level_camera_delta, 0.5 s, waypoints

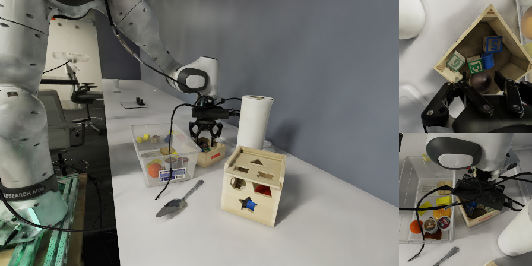R 37 320 775, 0 100 5, -100 0 -4, 60. Camera 374, 2 33 94, 100 -5 0

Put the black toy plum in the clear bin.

R499520510500500500501
